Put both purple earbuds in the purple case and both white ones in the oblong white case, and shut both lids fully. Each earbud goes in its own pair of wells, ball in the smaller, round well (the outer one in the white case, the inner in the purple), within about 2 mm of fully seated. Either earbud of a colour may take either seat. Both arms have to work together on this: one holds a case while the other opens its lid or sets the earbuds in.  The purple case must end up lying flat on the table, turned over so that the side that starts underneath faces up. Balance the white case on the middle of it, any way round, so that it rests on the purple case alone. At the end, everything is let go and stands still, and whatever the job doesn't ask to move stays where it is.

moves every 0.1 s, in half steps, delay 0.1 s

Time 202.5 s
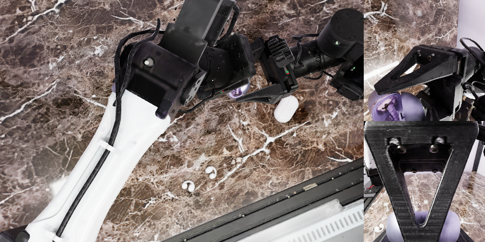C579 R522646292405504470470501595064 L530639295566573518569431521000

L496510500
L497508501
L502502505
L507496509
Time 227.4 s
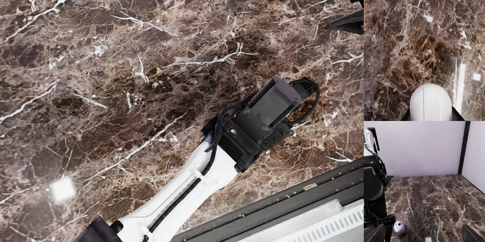C579 R554626318405503470470501596084 L550675285555576534555498416040

L493430502549548468490
L491428501551546469490
L488430502553546469490
L487432499554544472490
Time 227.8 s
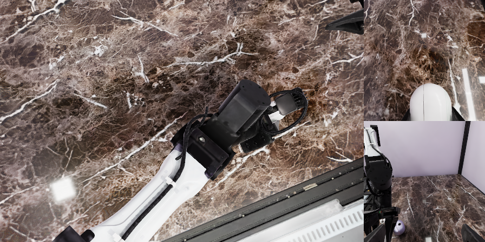C579 R554626318405503470470501596084 L546671284567566534540506409040

L486432503556544473490
L484434502558542473490
L481436503557542475490
L479438505559540476490
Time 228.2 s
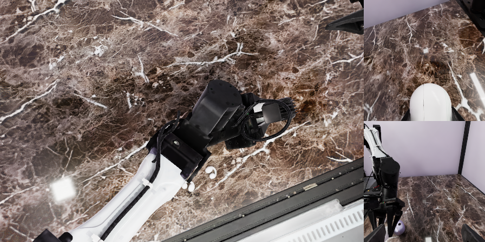C579 R554626318405503470470501596084 L542666284578552533525522406040

L480438507560540479490
L478442506562538479490
L478444506562538479490
L479450505561536481490
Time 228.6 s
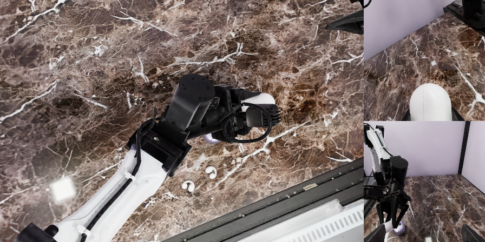C579 R554626318405503470470501596084 L538661287587539531514541410040

L478454506563536482490
L478464506562534484490
L476476506561534488490
L476490506558532490490
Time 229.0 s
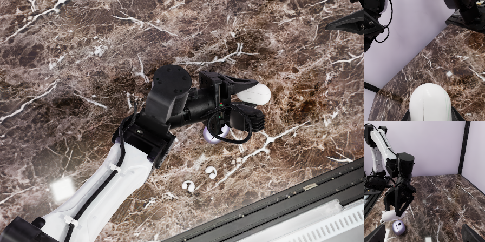C579 R554626318405503470470501596084 L535652290593524528507564423040

L476502508557530492490
L477502510557528492490
L478494513559528491490
L477486515562528490490
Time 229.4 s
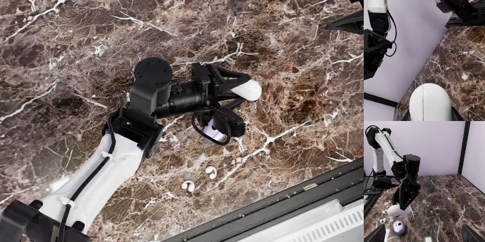C579 R554626318405503470470501596084 L531651293596515522501580440040

L476480516562526490490
L475482514561526492490
R480520486499492502500 L475486514561524494490
R461538474499486502500 L476492512561524494490
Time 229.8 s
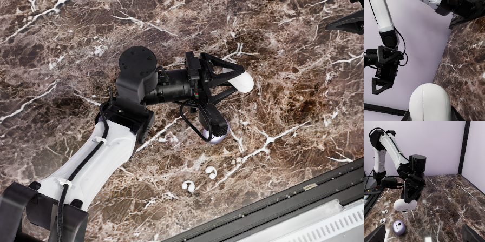C579 R554625319405503470470501596084 L528647296599506515500593463040

R446558463500480500500 L476496512556522494490
R436566455498478499500 L477502510553520495490
R445554461500480500500 L478506506544516498490
R446552462503482503500 L484510502530512499490
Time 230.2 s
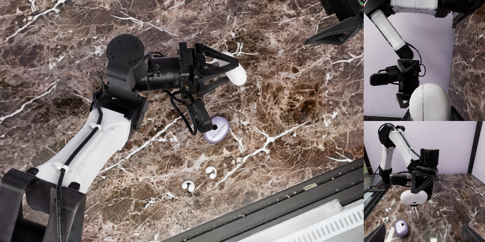C579 R545635314408503460460502592084 L524644299600500506501600491040

R448550462503482503500 L489514500518508498490
R451546461501484503500 L494518500509506499490
R465532469502488501500 L495520502
R470518473502492501500 L494522504
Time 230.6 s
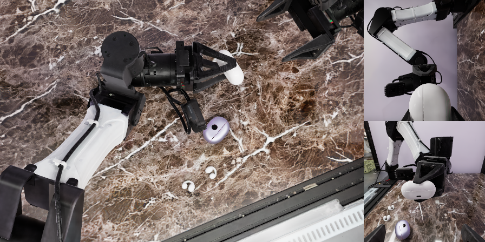C579 R539642309412503453453502588084 L524643298600499504502600498040

R473510476 L495522507
R468510477502496501500 L495520507
R470510477 L496514505
R472508483500496500500 L497504501
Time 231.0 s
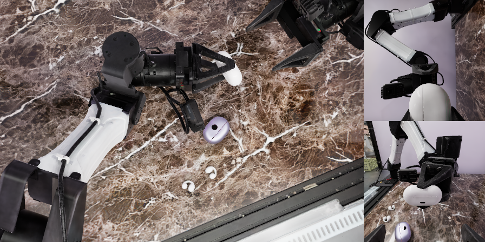C579 R535644306413503450450501587084 L523646299600499503501600498040

R477504487 L498496499
R477502487 L501496498
R477500487
R477498487501498503500
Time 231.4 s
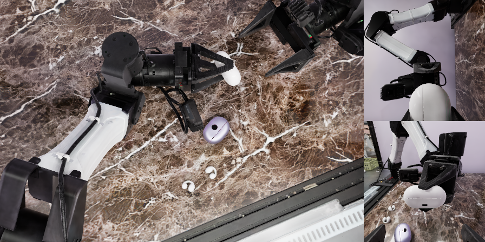C579 R532646304414503449449501586084 L523646299600499502501600499040

R480496490
R485496494
R491492496
R493490497
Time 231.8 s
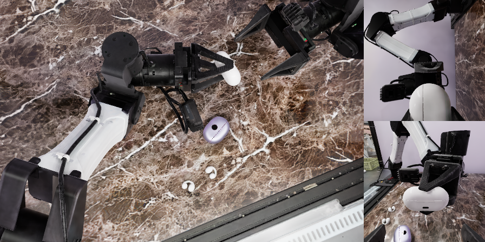C579 R531647303414503448448501586084 L523646299600499502501600499040

R493492497
R493492495
R494494498
hold
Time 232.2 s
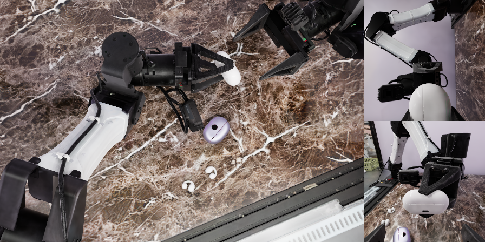C579 R530646303415502448448501585084 L523646299600499502501600499040

hold
hold
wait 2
R486502492497500501500
R471504486
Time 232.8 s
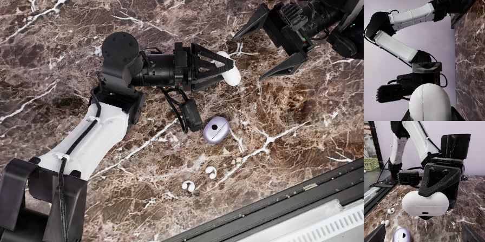C579 R529646303414502448448501586084 L523646299600499502501600499040

R469504486
R469502486497502503500
R475496492
R477496493
